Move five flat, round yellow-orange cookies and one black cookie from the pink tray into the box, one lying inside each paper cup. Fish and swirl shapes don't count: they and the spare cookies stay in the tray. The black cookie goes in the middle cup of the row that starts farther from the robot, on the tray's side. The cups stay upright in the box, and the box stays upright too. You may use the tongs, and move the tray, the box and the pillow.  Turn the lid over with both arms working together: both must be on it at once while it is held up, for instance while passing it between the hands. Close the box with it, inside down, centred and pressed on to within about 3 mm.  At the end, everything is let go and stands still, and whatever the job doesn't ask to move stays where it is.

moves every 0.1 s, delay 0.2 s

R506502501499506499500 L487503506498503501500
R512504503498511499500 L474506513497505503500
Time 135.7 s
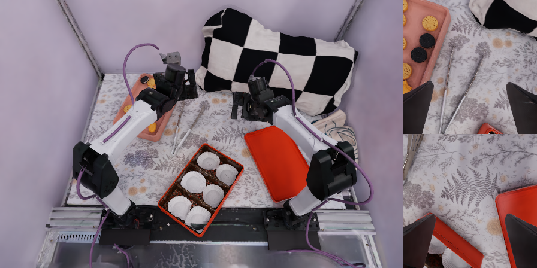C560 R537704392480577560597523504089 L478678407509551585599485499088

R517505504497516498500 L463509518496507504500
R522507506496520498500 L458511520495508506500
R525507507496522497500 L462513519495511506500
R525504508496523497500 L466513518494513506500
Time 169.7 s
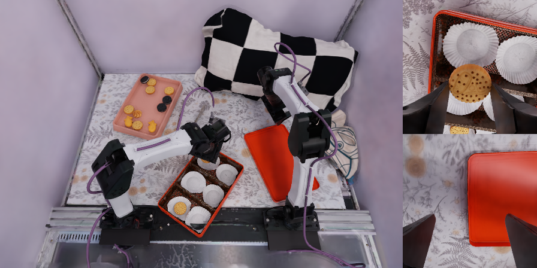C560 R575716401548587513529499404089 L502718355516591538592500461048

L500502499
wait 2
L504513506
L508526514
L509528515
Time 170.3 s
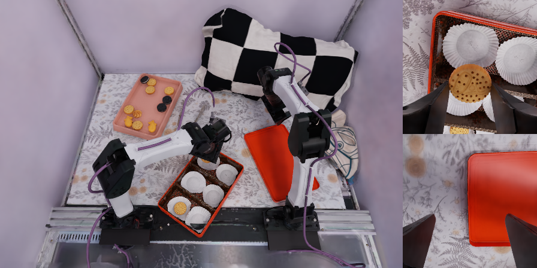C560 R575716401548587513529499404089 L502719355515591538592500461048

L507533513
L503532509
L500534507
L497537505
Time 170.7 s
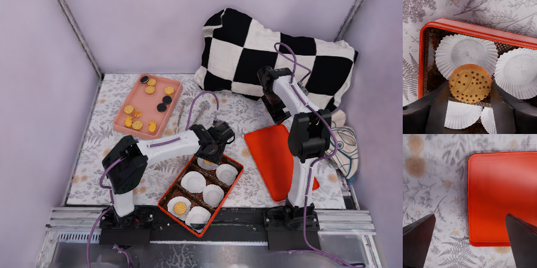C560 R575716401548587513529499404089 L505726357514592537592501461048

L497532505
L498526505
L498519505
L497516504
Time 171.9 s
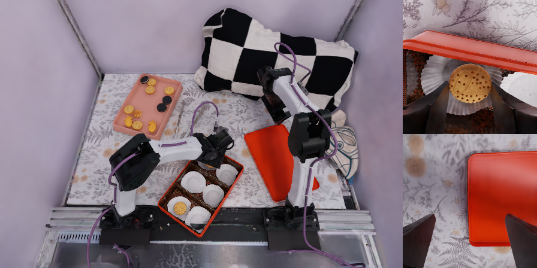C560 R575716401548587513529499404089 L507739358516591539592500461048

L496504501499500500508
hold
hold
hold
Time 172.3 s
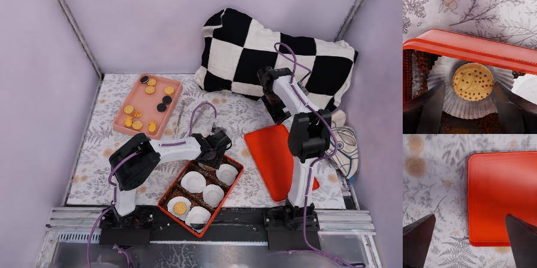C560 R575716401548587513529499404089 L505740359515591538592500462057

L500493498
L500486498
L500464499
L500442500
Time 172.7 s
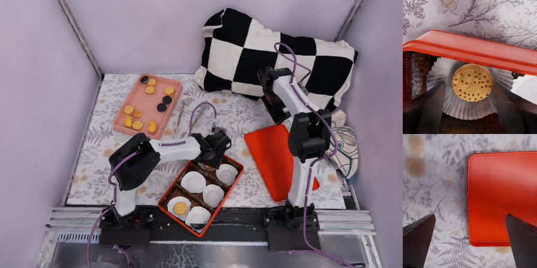C560 R575716401548587513529499404089 L505741358516591538592500461057

L499423507501502498500
L495414514502504497500
L481435522501507498500
L470462526500509501500
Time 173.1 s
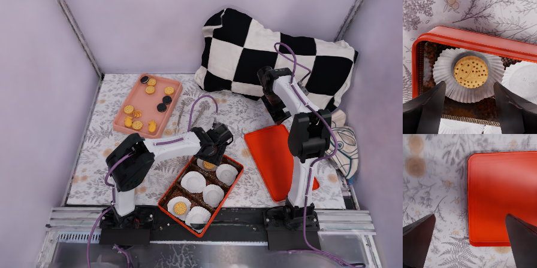C560 R575716401548587513529499404089 L505730360516592537592500461057

L465483528499512502500
L468490529499514502500
L472490530500516500500
L475490531501517499500
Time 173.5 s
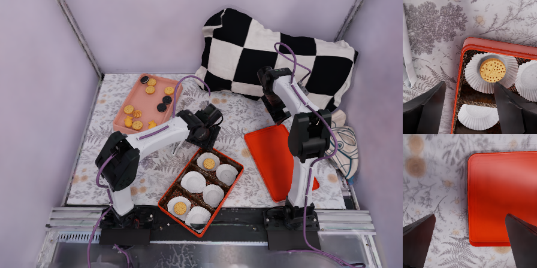C560 R575716401548587513529499404089 L497720370517592536590500456057

L477490533501517498500
L479490536502517498500
L482490539502517497500
L483490540502518497500
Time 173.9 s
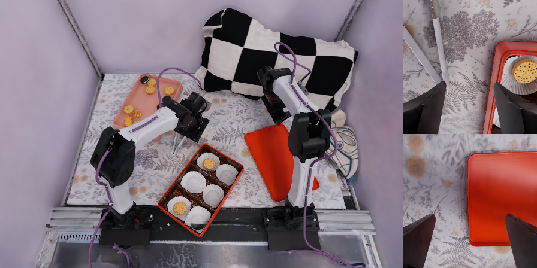C560 R575716401548587513529499404089 L485720379520592532585501447057

L482490539502518497500
L481490537502518498500
L480491535501517498500
L480491534501517498500
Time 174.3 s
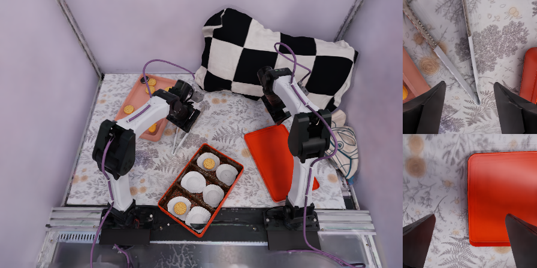C560 R575716401548587513529499404089 L477720392525592531578500437057

L479492534500517498500
L478492533500517498500
L478492533499517498500
L479493531499517498500
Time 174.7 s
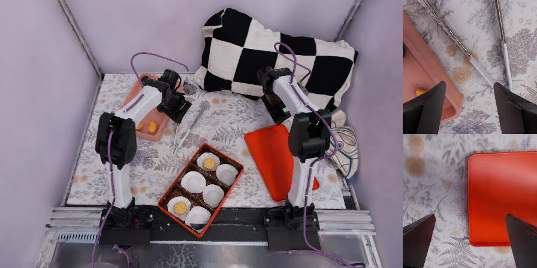C560 R575716401548587513529499404089 L468721404528592528569501428057

L479497530499517498500
L479501527499516497500
L481504523498515497500
L488501515498512497500
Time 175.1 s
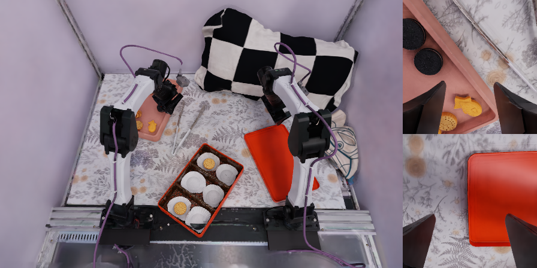C560 R575716401548587513529499404089 L459722417531592525560501420057

L493501510498511497500
L498501506498510497500
L499501507499508497500
L498502506499506497500
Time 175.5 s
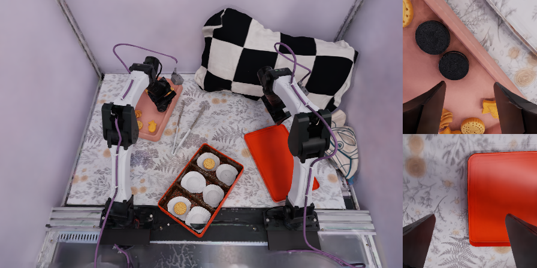C560 R575716401548587513529499404089 L452726424534592520551500414057

L499500503499504497500
L500497503499504497500
L502495504500504497500
L502495505500504496500
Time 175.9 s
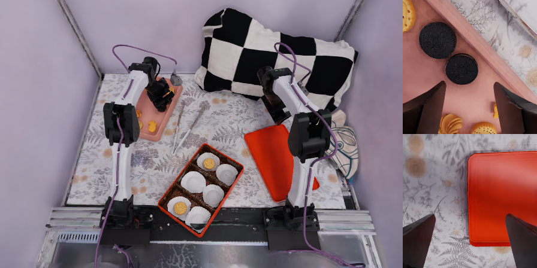C560 R575716401548587513529499404089 L450729427534592519548500412057

L501497503499503496500
L502495501499502497500
L502495500499502497500
L503494500499502497500
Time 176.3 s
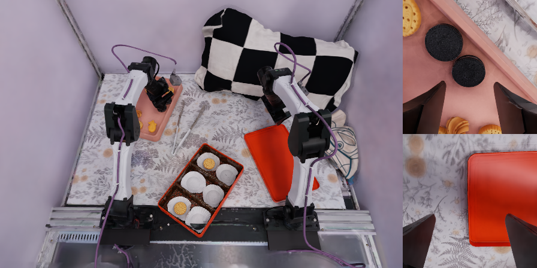C560 R575716401548587513529499404089 L449730429535592519546501411057

L504493501500502497500
L504493500499501497500
L504493498499501497500
L505492498499501496500
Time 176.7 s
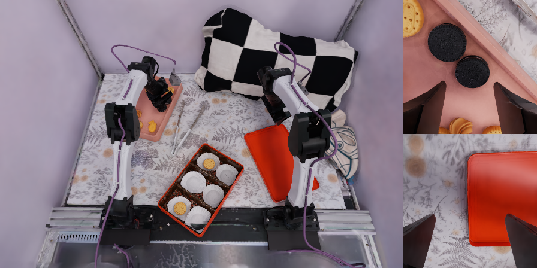C560 R575716401548587513529499404089 L448731430535592518545501411057

L505492497499501496500
L505492497499501496500
L504493498
L504494499
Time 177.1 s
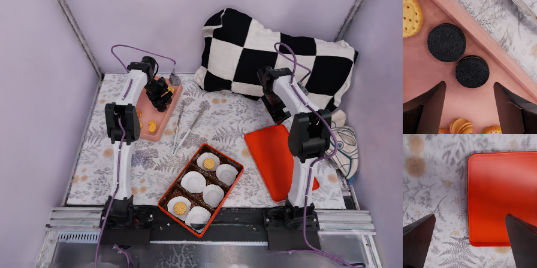C560 R575716401548587513529499404089 L449731430536592518544500410057

L502497499
hold
L500502499
L500502500
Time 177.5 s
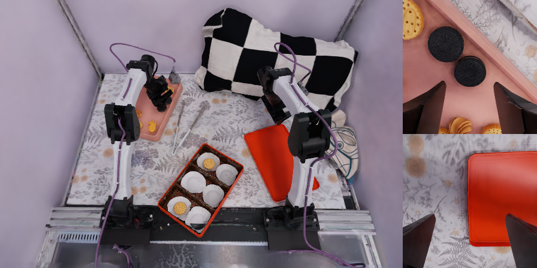C560 R575716401548587513529499404089 L450729429538591517544499410057

hold
hold
hold
hold
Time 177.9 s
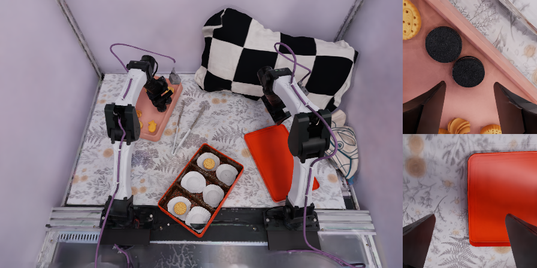C560 R575716401548587513529499404089 L450729429539591517544498410057

L499509500
L498518500
L497523499
L497520500
L498510505504500501500
L499508503503500500500
L500502503503500500500
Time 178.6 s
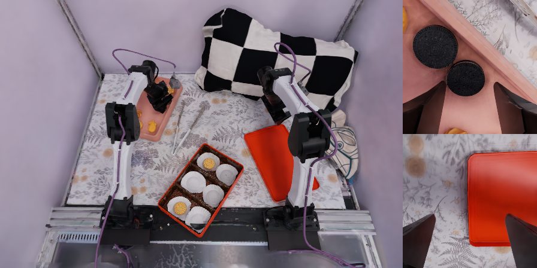C560 R575716401548587513529499404089 L449737428538591514544495410057

L499501503503500500500
L499501502
hold
hold
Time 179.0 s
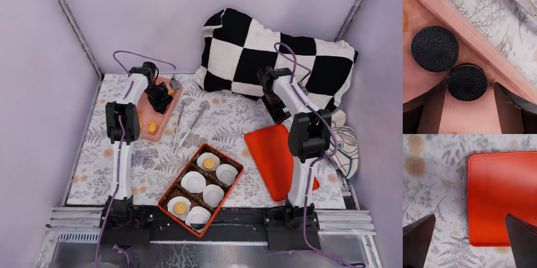C560 R575716401548587513529499404089 L449738428538591515544496410057

hold
hold
hold
L499500501501500501475
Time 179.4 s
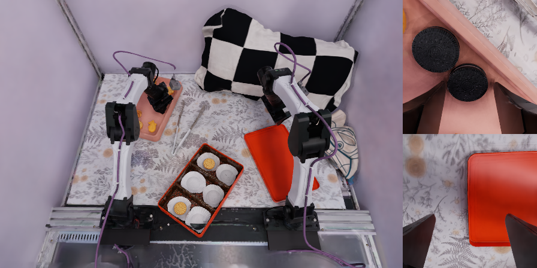C560 R575716401548587513529499404089 L449738428538591516544497410057

L499500501501500501475
L500500499500500501482
L501500497499500501489
L500500497499500501489
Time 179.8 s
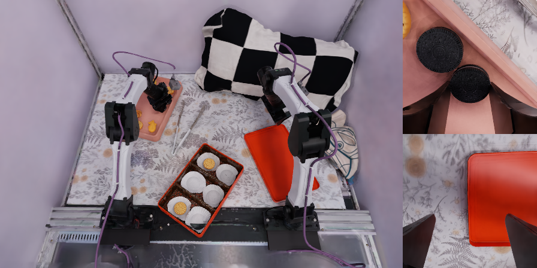C560 R575716401548587513529499404089 L449738429539591518544499410045

L500500497499500501489
L500493497
L500486497
L500472498
L500458499
L503439498503499500490
L504433493504498500490
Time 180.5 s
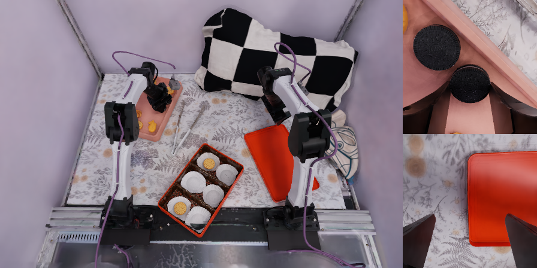C560 R575716401548587513529499404089 L448736428538591517544498410045

L509453473499496500490
L512461462498493501490
L517466456499491501490
L523472459502491500490
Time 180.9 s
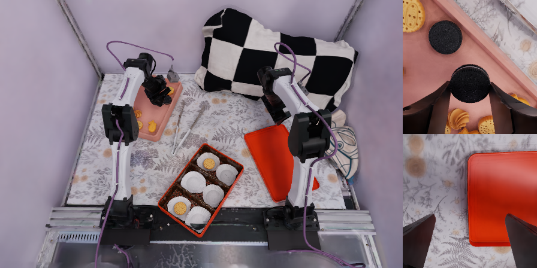C560 R575716401548587513529499404089 L448724426538591517545498411045

L525481467505490500490
L523488469505489500490
L516489484506491500490
L516488486507491499490
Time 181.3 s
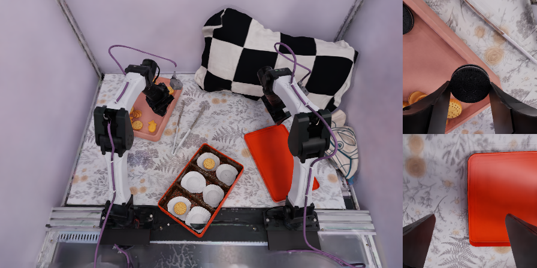C560 R575716401548587513529499404089 L454719406535592514552494415045

L517488484508490499490
L519490472506489500490
L518487481506491499490
L519485484507491499490
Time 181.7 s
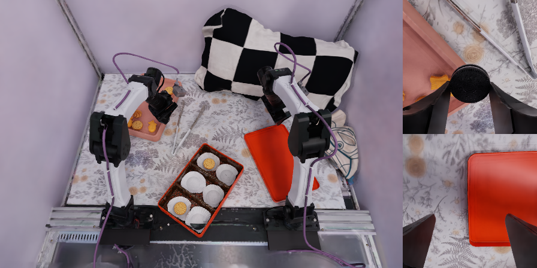C560 R575716401548587513529499404089 L457720399534593517557494418045

L517488482507490499490
L518493471505489500490
L517490479505491499490
L518488482506490498490
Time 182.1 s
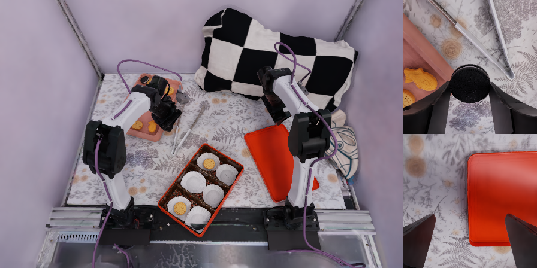C560 R575716401548587513529499404089 L462719389532593520562496421045

L517490481506489498490
L519494471504488499490
L517492479504491499490
L518490481505490499490
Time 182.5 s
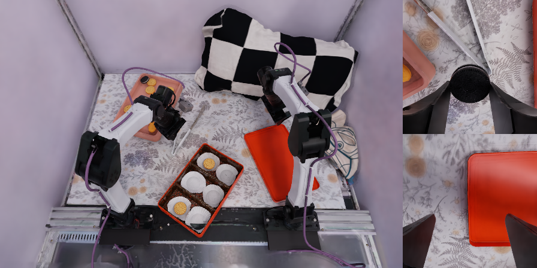C560 R575716401548587513529499404089 L466719378530593523566497425044

L516492480505488499490
L518495470504487499490
L516493478504490499490
L516492480505489498490
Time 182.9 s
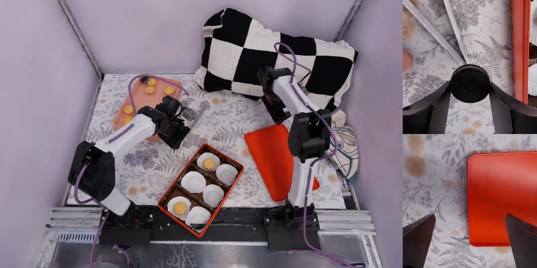C560 R575716401548587513529499404089 L471719368528593525571498429044

L516493480504488498490
L518496470504487499490
L517494478504490499490
L516494478504488499490
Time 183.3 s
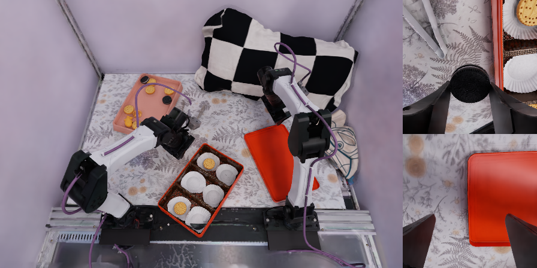C560 R575716401548587513529499404089 L475719358526593527575498433044

L514495477503486499490
L514497471503486499490
L513496475503489499490
L510495481503488499490
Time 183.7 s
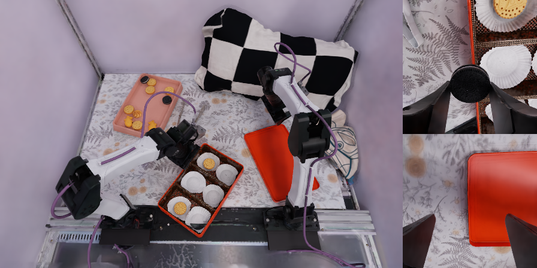C560 R575716401548587513529499404089 L480719348525592529578499438044

L507495486503488500490
L507496485503489500490
L506496487502491500490
L503496493503492500490
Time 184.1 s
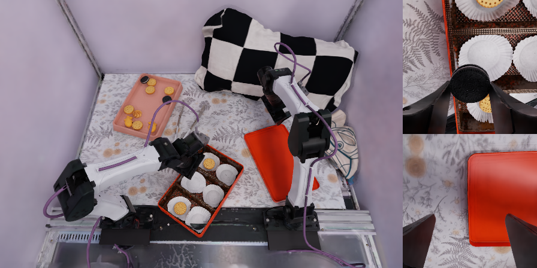C560 R575716401548587513529499404089 L484719340524592531582498442044

L502496496503492500490
L503496496503493500490
L503496495503494500490
L504496494503495500490
